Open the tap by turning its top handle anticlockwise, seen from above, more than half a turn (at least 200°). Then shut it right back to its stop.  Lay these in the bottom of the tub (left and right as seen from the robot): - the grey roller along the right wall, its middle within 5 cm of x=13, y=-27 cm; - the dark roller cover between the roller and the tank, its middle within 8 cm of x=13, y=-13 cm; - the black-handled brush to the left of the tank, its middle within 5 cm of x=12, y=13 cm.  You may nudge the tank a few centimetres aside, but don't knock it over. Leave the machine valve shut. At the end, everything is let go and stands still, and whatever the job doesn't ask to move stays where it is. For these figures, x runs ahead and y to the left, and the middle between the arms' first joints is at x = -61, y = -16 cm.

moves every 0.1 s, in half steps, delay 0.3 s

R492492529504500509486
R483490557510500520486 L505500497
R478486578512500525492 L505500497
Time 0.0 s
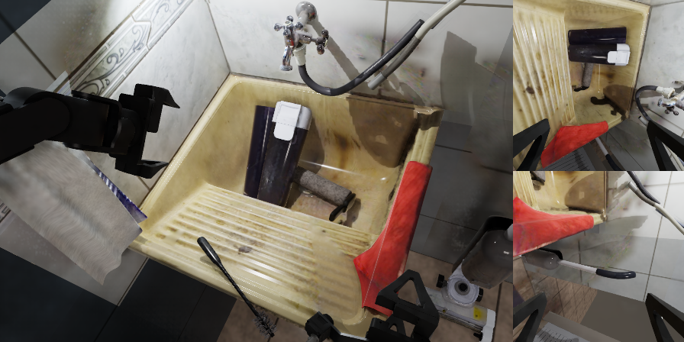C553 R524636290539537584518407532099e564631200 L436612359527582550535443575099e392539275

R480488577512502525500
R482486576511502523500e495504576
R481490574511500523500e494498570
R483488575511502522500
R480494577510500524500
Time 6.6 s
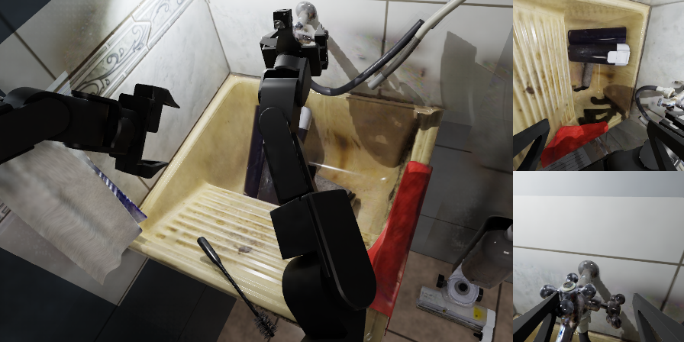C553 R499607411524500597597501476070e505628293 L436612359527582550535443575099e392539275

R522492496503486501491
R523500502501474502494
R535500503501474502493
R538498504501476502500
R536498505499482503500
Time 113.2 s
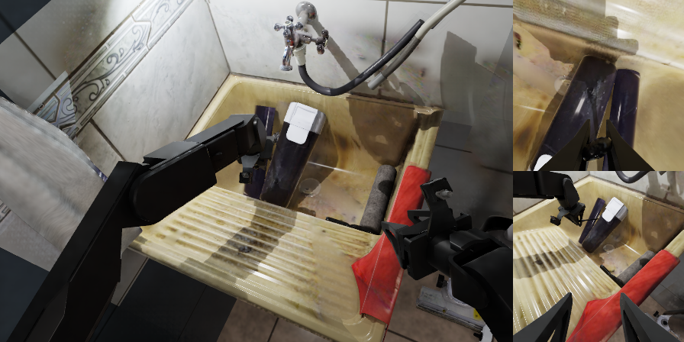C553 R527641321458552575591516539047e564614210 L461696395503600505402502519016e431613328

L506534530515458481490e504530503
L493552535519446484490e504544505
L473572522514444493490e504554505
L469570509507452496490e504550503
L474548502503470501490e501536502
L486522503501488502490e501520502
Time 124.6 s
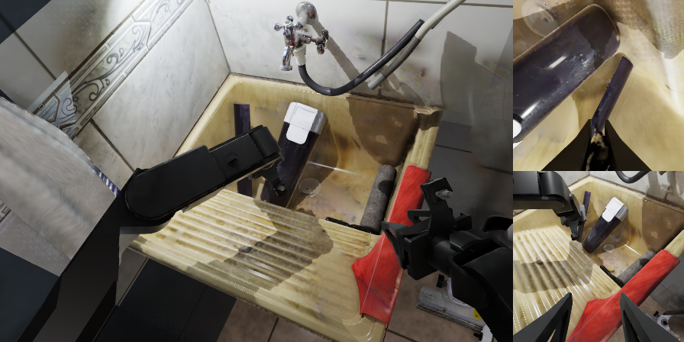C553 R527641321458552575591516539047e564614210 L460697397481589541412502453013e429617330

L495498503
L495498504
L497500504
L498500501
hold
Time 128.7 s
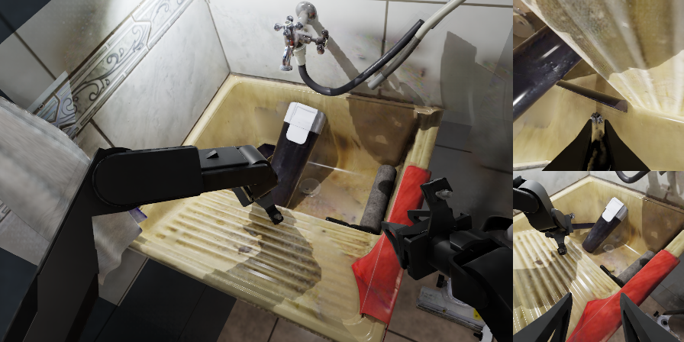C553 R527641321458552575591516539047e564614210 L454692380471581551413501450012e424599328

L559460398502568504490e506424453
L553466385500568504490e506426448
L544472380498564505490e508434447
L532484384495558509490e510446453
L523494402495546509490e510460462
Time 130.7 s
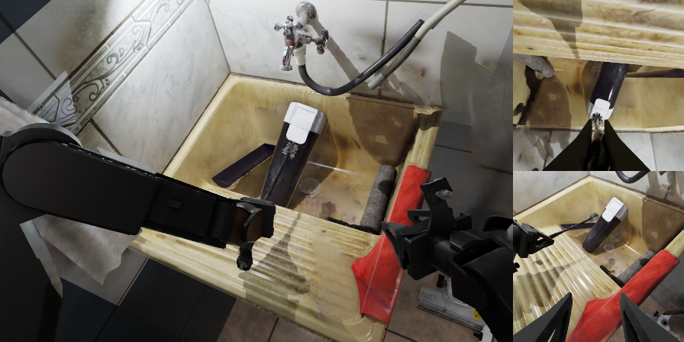C553 R527641321458552575591516539047e564614210 L467674351520576561405501530012e421570312

R439502552483504506500
R430500557483502506500
R442502555483508506500
R447506551483508506500
R445512551483508506500
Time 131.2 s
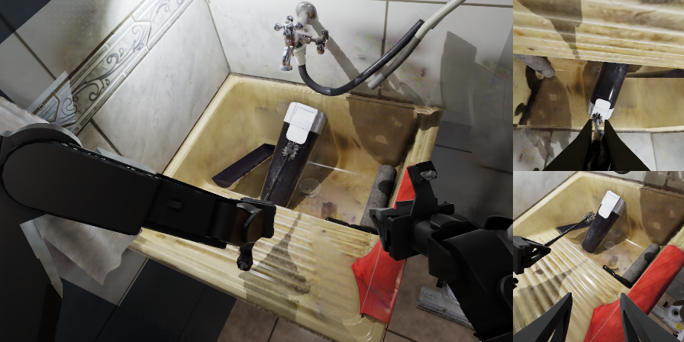C553 R522643329462558572592525529047e563613219 L467674351520576561405501531012e421570312

R452516557481512507500
R455516553483508506500
R452518552483508506500
R458522554479514508500
R457520552483510506500e466518577
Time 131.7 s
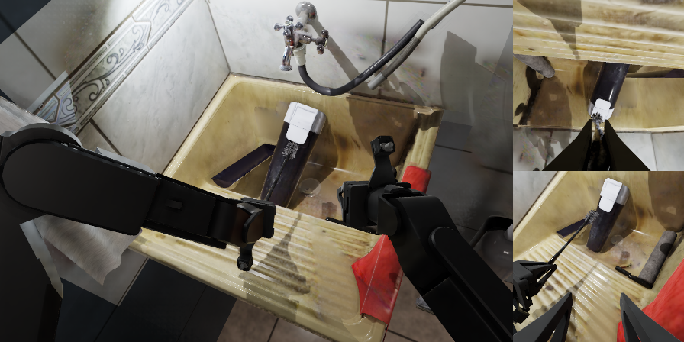C553 R510646340464566566592536515047e558611237 L467674351520576561405501531012e421570312

R451524551483510506500e462528577
R450528553481514511500
R450526549482510509500
R449522551484510508500
R454528552480514510500e448536572
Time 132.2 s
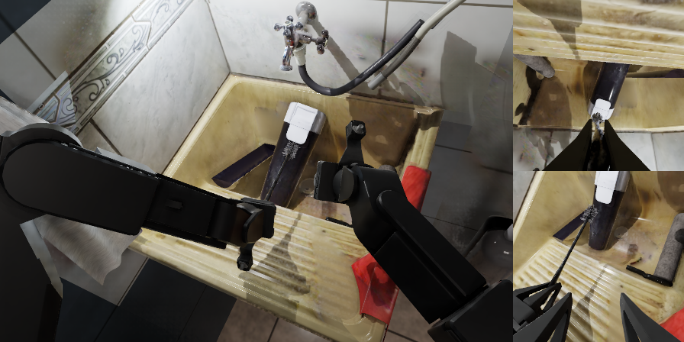C553 R501652351467575558591542497047e550613254 L467674351520576561405501531012e421570312

R458530550482512509500e450544567
R444534550482510513500
R451532551479514512500
R456524551483514511500
R456534546486510507494e439534552
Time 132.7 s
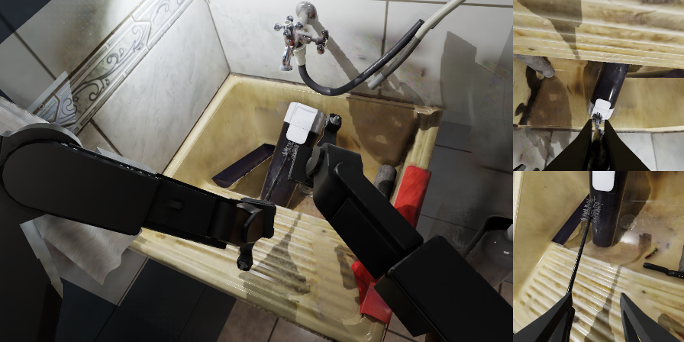C553 R490659362467581548587546481047e539618270 L467674351520576561405501531012e421570312

R459544543487510506494e441542547
R452548539487510511500
R466530526492504506500
R479522521
R488526517
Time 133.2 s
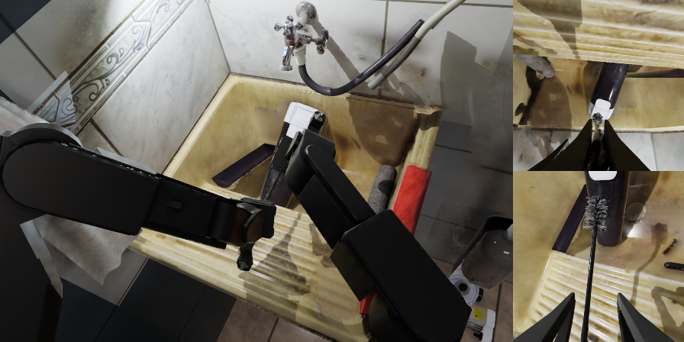C553 R481668372466585541581548467041e526624282 L467674351520576561405501531012e421570312

R483534515496502502500
R475530512
R479522512
R487518509
R488520508
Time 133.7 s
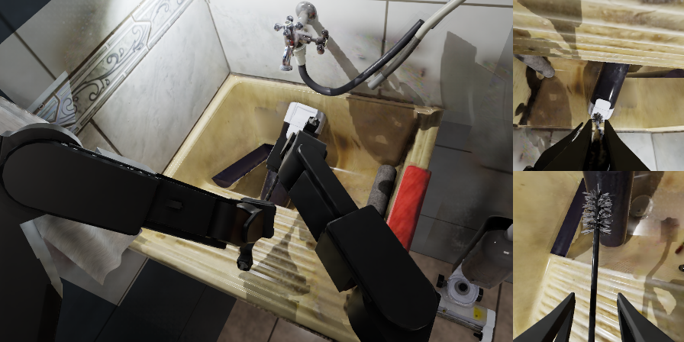C553 R477674376465585538579549464041e520627286 L467674351520576561405501531012e421570312

R486520507
R482518509
R484516508498500501500
R487512506
R490508503
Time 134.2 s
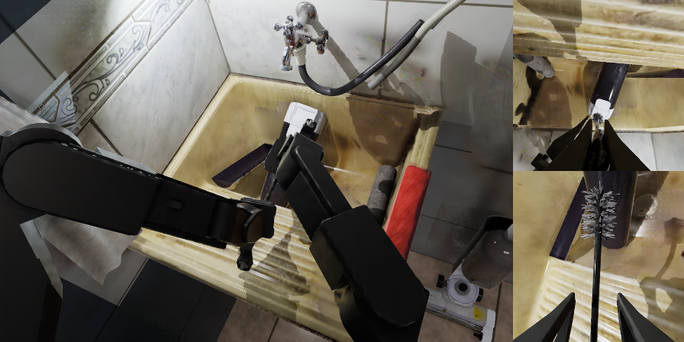C553 R476677377464585538579550464041e518629287 L467674351520576561405501531012e421570312

R490506503
R489504501
R489504501
R489504501
R490504503
R496502500
hold
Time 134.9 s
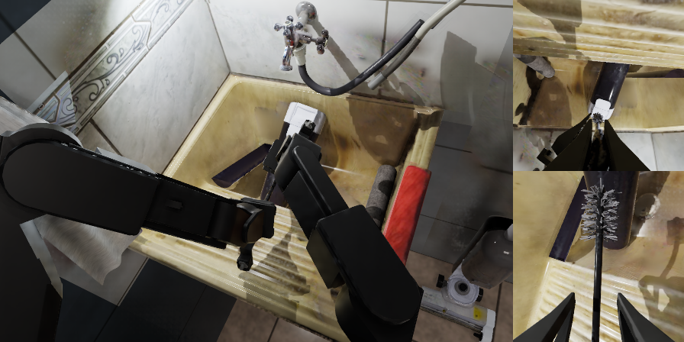C553 R475678378464585538579550463041e516629288 L467674351520576561405501531012e421570312

hold
hold
R502500499499500498460
R500500500500500500460
R500500500500500500474
R500500500500500500494
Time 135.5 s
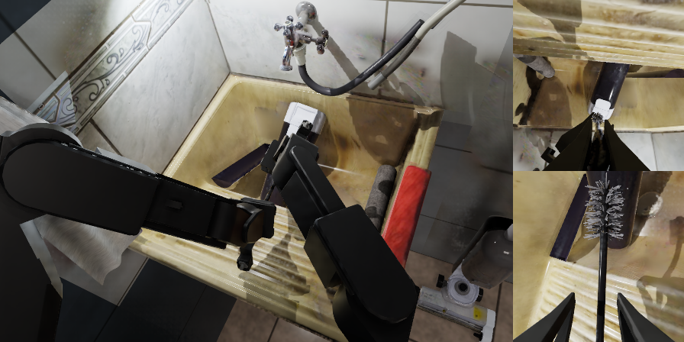C553 R474679378464585538579550463034e515629289 L467674351520576561405501531012e421570312

R500500500500500500494
R500500500500500500494
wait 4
L500500500500500500530
L500500500500500500530
L500500500500498500524
L498500501500498500506
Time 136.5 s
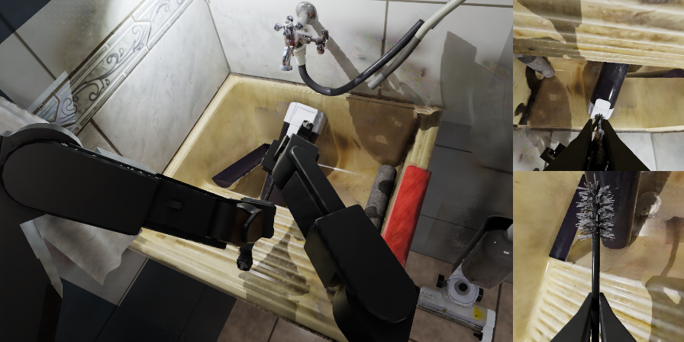C553 R474679378464585538579549463007e515629289 L467674351520576561405501531013e421570312

hold
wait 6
R501528506
R504558513
R507586514
R505562506
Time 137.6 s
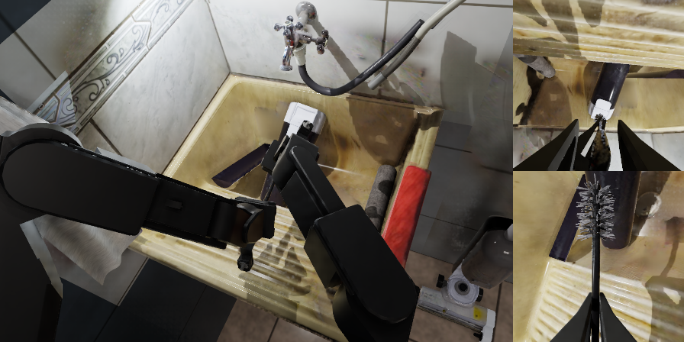C553 R474679379464585538579550464007e515630289 L468674351521576561405501531039e421570312

R532526493
R558504487
R577500485
R591502476
R578498468
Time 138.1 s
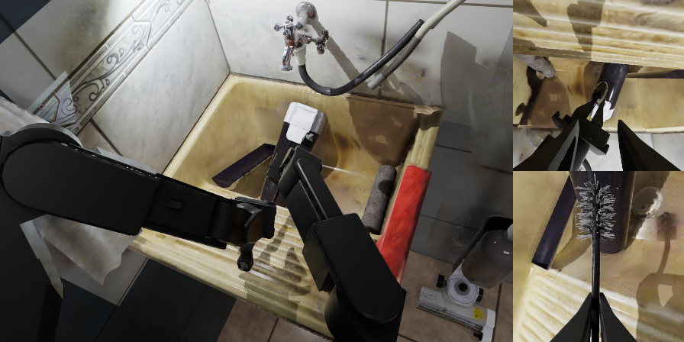C553 R475691380463585537579550464007e513636289 L468674351520576561405501531039e421570312

R568494467
R542494477
R540486473
R542476464
R558470454
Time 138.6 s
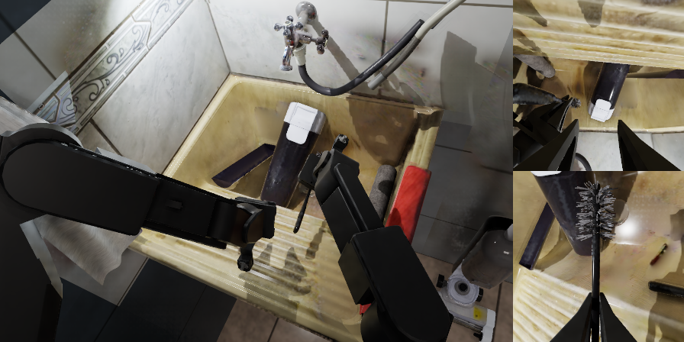C553 R494691374465585538578549462007e526636281 L468674351520576561405501531039e421570312

R573454444
R567430436
R552408432504496500494
R542402431506496499494
R530402430504496500494
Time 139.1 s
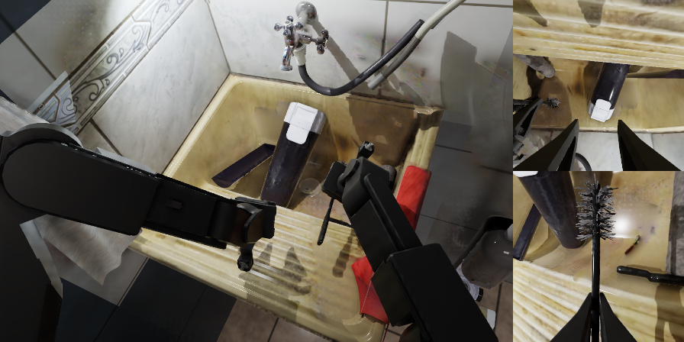C553 R506687364465586537578548461007e538634271 L468674351520576561405501531039e421570312

R522396431
R510426462506498499494e528480457
R500460487507498501494e513500480
R495488498
R493502495
